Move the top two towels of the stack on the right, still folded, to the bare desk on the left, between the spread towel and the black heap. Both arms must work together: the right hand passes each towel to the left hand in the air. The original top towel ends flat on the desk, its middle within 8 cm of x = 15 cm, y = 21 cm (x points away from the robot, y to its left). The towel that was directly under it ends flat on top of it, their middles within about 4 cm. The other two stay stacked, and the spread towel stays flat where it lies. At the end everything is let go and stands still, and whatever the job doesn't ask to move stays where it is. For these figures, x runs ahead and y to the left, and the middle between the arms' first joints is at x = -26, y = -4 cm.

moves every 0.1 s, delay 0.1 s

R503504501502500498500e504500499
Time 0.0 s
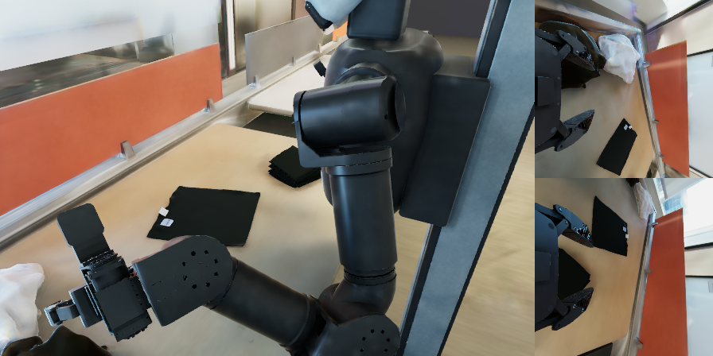C531 R516630567418558503506504600092e592621491 L418629369446558561575500567093e529618345

R511516504506500491500e514498497
R522531508512500483500e528495495
R531541508518498476500e541491491
R537546505522495472500e551485489
R537544499525490471500e556479488
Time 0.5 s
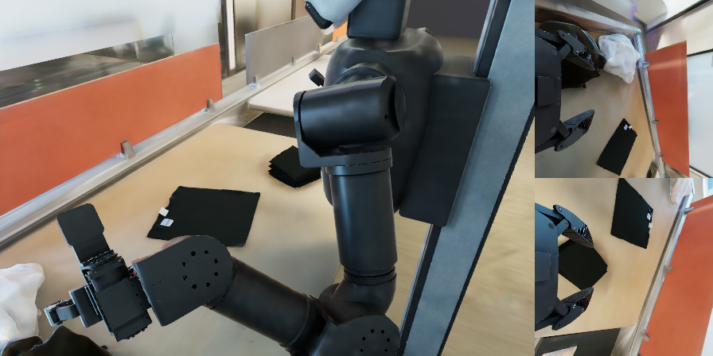C531 R527645572440577520502476597092e605617488 L418629369446558561575500567093e529618345

R535540491525486472500e557473488
R529536480523481475500e555468489
R521532471520478479500e551464490
R515529463516478483500e544464492
R510524460512479487500e535466494
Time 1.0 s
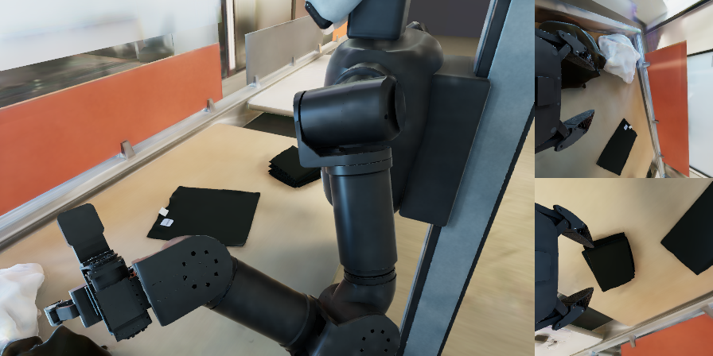C531 R540660565462583541459445573092e628604484 L418629369446558561575500567093e529618345

R506518463507483491500e526473496
R504512475503489495500e515483498
R501505489501495498500e506492499
R501501498
hold
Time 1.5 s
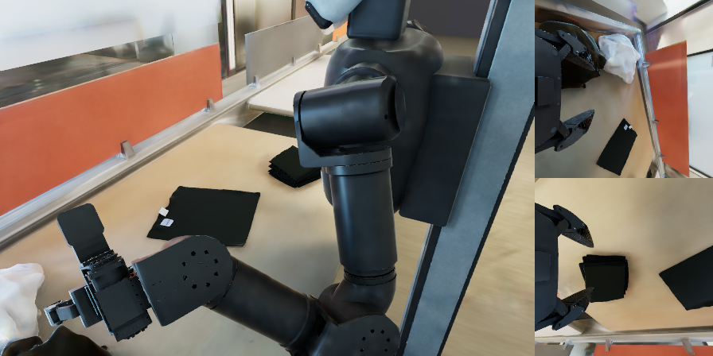C531 R541665555462583540443445560092e637596483 L418629369446558561575500567093e529618345

hold
hold
R498504502500501500460
R495508505500501501460
R494510506500500501460
R495509505499500500462
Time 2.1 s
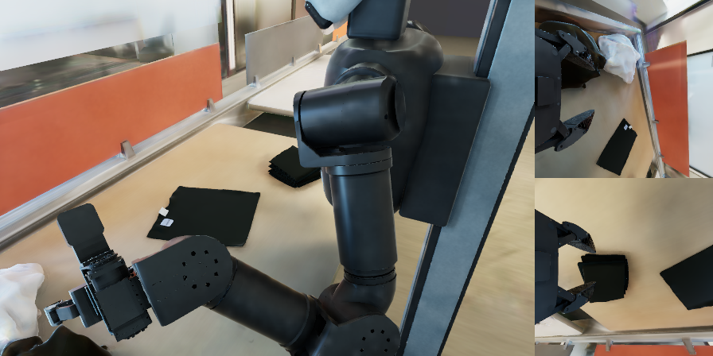C531 R540667556462583540443444561055e636597483 L418629369446558561575500567093e529618345

R495508504499500500476
R495507504500500500486
R496506504500501500495
R496505504
R498506503e499501507
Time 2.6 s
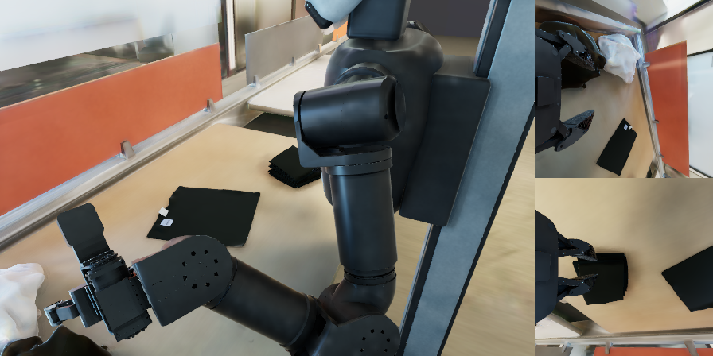C531 R538670558462583540444444561032e634599486 L418629369446558561575500567093e529618345

R499507501e500499506
R500506500
R500506500
R499505501
R499506500
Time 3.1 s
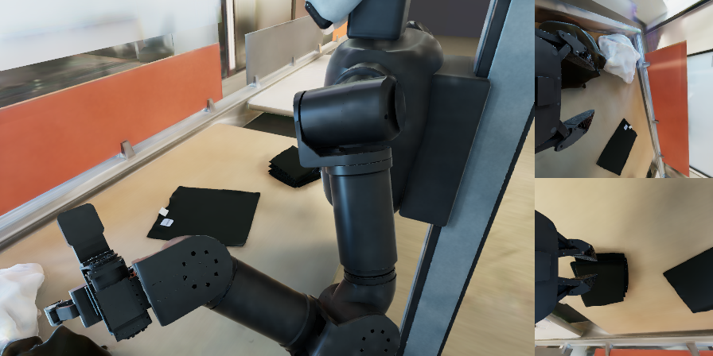C531 R537673558462583540444445561032e633600487 L418629369446558561575500567093e529618345

R499506500
R500506500
R500505500
R500506500
R499506500
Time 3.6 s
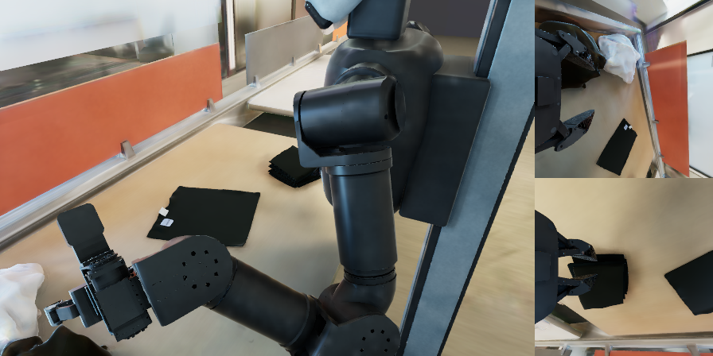C531 R537675559462583541444444561032e632600487 L418629369446558561575500567093e529618345

R499506500
R499504500
R500502499
hold
hold
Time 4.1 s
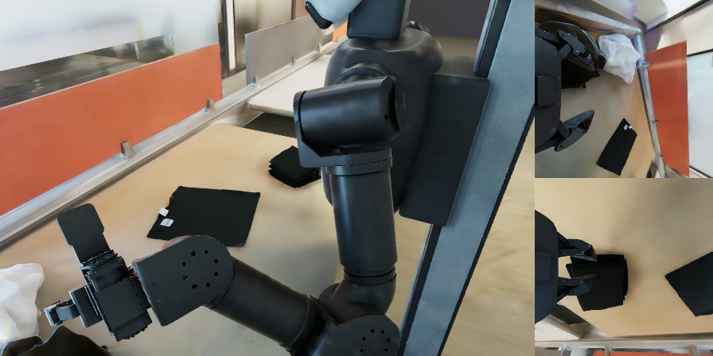C531 R537676559462583540444444561032e632601487 L418629369446558561575500567093e529618345

hold
R501501498500499500492
R502502498500499500492
R504501498500500499487
R504500498500500499490
R504499497499500500486
R504499497499500500490
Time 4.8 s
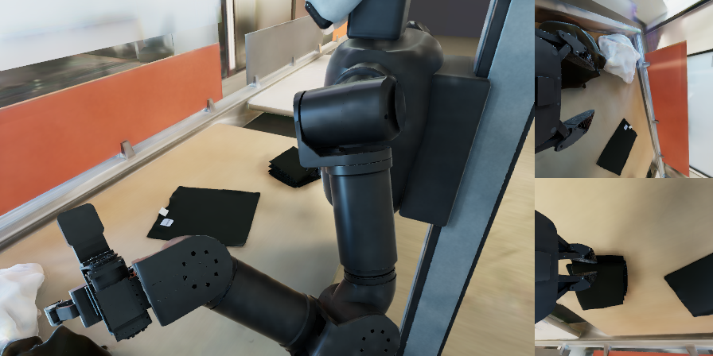C531 R538676558461583540443444561016e633600487 L418629369446558561575500567093e529618345

R503499498500500500483
R501500499500500500486
R501500501500500500489
R500499501500500500490
R500499501501500500490
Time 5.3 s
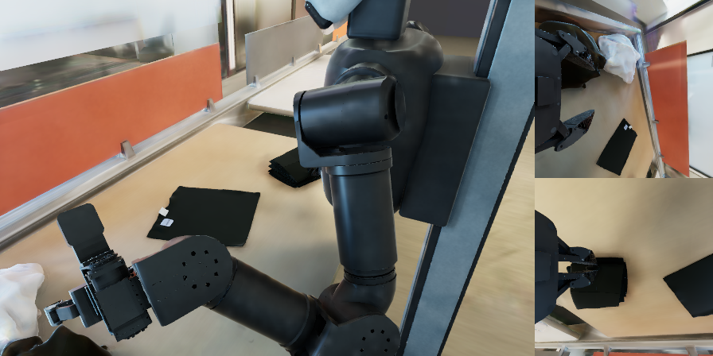C531 R538676557461583539443445561010e633599486 L418629369446558561575500567093e529618345

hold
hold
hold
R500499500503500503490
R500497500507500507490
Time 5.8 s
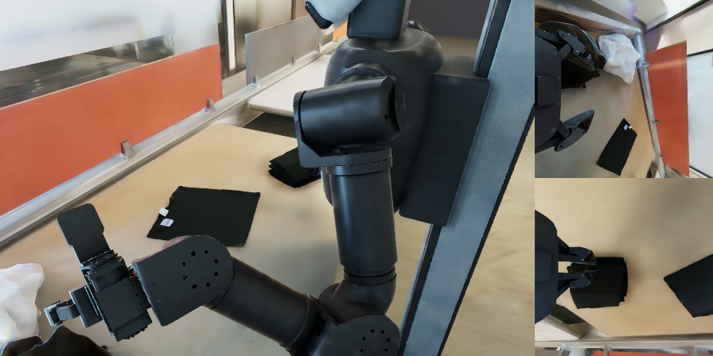C531 R538675558460582542445442560010e634599485 L418629369446558561575500567093e529618345

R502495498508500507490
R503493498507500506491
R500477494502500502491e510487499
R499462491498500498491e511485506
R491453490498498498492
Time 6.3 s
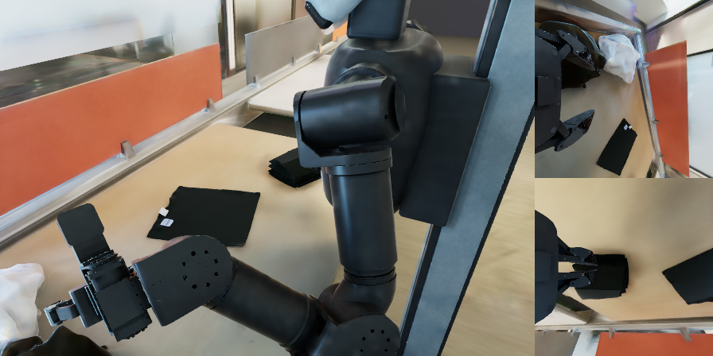C531 R539667555455576547449435556000e637595481 L418629369446558561575500567093e529618345

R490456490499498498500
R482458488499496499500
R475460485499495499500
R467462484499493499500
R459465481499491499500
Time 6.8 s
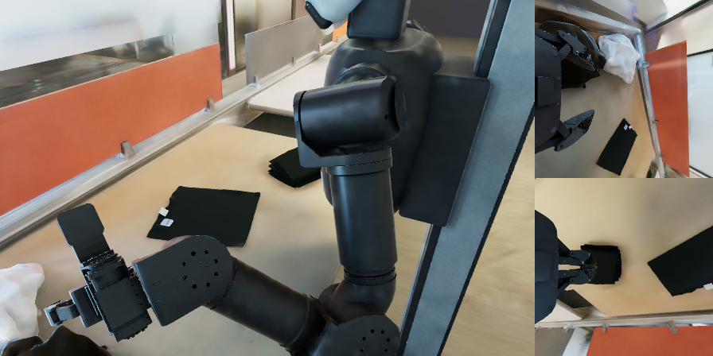C531 R530648548456580541442440555000e635596489 L418629369446558561575500567093e529618345

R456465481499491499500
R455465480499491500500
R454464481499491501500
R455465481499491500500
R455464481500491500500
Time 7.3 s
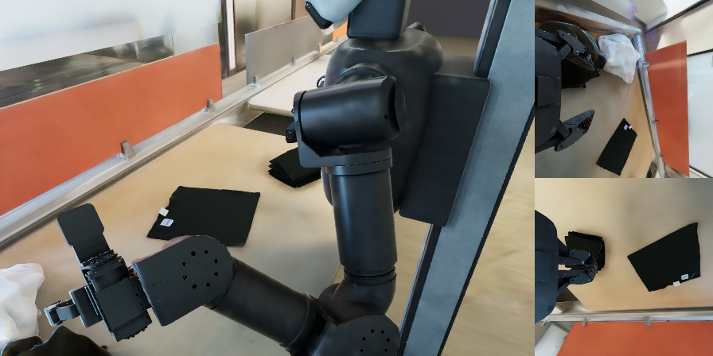C531 R511632538454583531432445548000e620605504 L418629369446558561575500567093e529618345

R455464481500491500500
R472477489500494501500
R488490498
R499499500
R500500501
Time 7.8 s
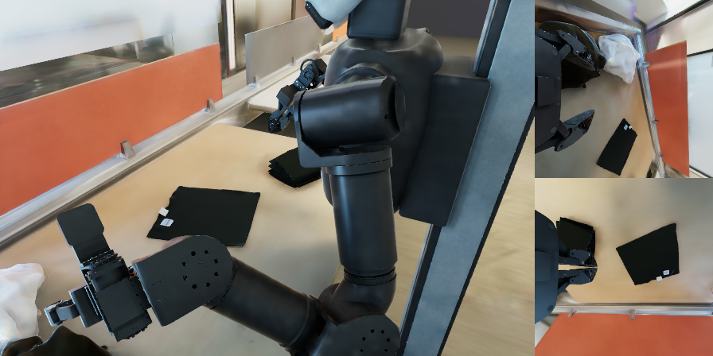C531 R500624533451583527428444542000e605610513 L418629369446558561575500567093e529618345

hold
R504503503500501500530
R508507504500502500530
R511510505500502499525
R511510504500502499510e516491501
R511510505e517490502
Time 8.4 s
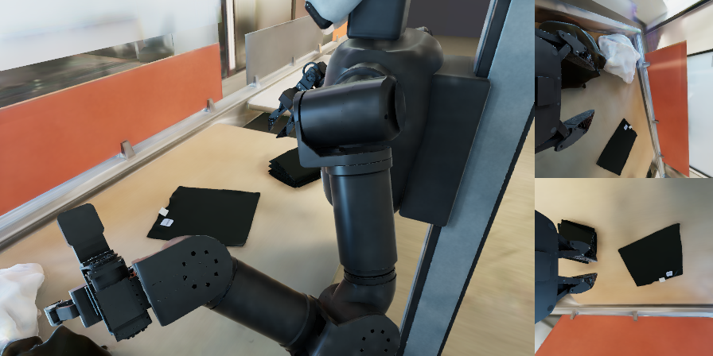C531 R503627535453583529429445544029e609609511 L418629369446558561575500567093e529618345

R510509503500502500500
R511509504
R511509504500502500500
R512510505
R511510504500502500500e514492497
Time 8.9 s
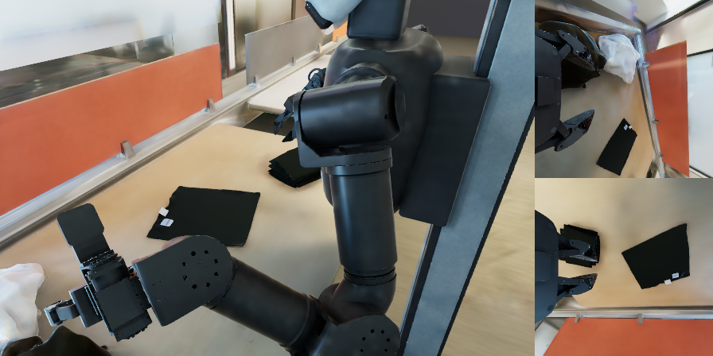C531 R508631537453583530431444546029e616605510 L418629369446558561575500567093e529618345

R512509505500503500500
R511509504
R510509504500502500500
R511509504500502499500
R511510504500502499500
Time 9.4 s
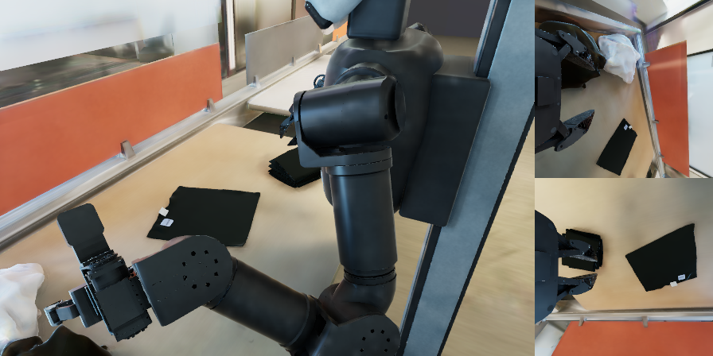C531 R513636539455583532432444548029e623602507 L418629369446558561575500567093e529618345

R511510505500502500500
R512511505499503500500
R512510505
R511510505500502499500
R512510505500502499500e508498487
